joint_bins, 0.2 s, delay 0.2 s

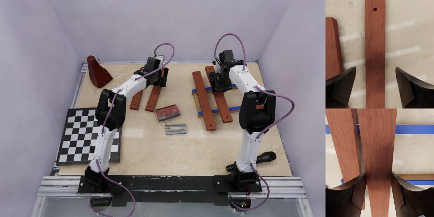R joints 4 118 99 -49 -1 -4, 450 -268 100, 35 5 -93, 15 -99 0, 46. L joints -26 136 111 -21 -7 -8, 551 58 65, 68 -19 -71, -26 -97 1, 77. Camera -159 -1 963, 51 2 -86, 0 -100 -3

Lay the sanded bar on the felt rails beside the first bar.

128 130 122 134 128 128 4 128 129 126 129 128 128 223
